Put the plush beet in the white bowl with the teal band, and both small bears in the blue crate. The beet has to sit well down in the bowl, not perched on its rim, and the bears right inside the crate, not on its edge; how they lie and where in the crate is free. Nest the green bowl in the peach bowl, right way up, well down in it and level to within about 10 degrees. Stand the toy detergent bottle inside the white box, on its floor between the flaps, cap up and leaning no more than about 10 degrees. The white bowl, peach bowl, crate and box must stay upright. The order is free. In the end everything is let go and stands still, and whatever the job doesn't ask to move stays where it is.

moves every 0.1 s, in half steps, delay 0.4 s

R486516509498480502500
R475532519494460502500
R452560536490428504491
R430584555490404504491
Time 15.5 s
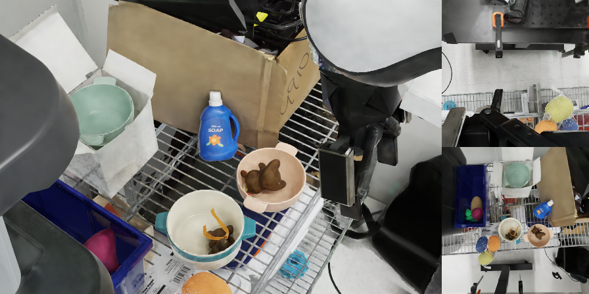C551 R542635339521595476444492418089e608531276

R415600566488390505487
R407606572486382505495
R405606574486378505489
R405602576486378507495
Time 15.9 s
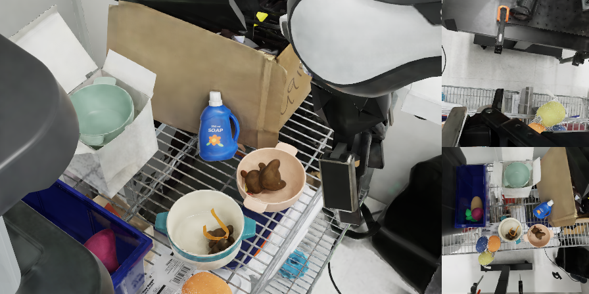C551 R540639341523595477463487408083e605532278

R405600576486378507489
R405598576484378507495
R405596574484378507489
R405598576484378509493
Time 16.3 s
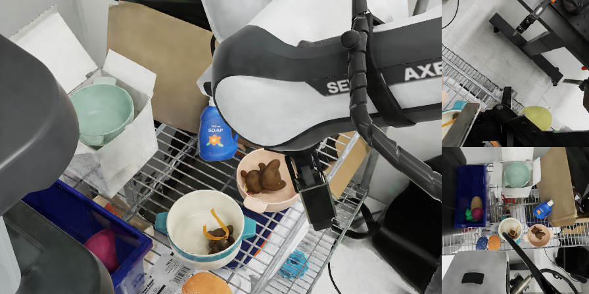C551 R529654349531594487520480404071e592539288

R405600576484378509490
R407600576484378509500
R409600574484380509500
R409600572482382509500
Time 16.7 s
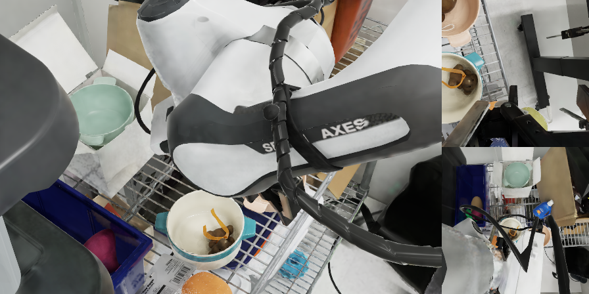C551 R517669357532595499572475435060e581548296

R421584562486402509500
R432568553488420509500
R452540538494450506500
R467518526496470504500
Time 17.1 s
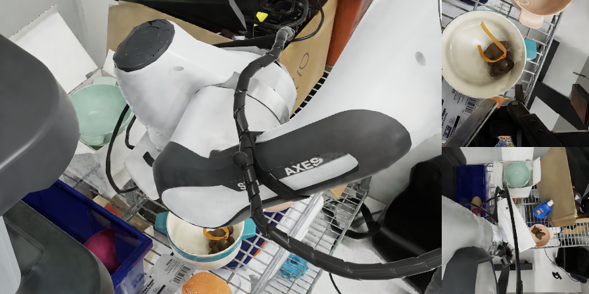C551 R506684366526596509596475491052e575558303

R477504517500484504500
R481496513500492504500
R484496511500494504500
R488498511
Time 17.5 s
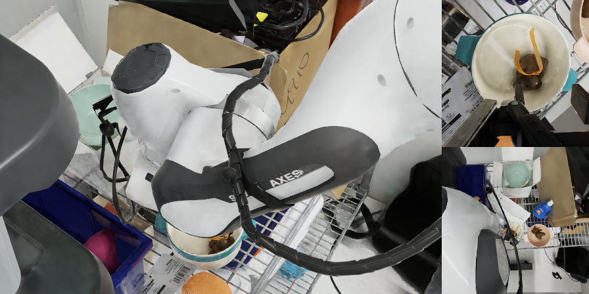C551 R499694372520597512593477528052e572567310

R492500508
R494504506
R496504502
R498504500
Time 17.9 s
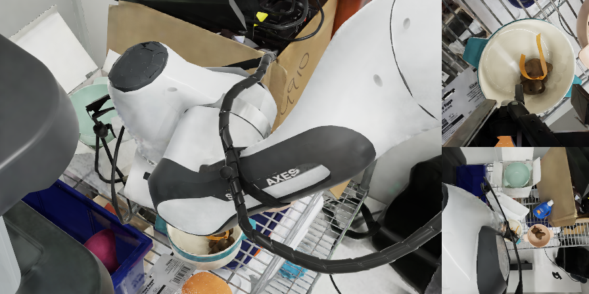C551 R497694373519597512592478532052e571568310

hold
hold
hold
hold
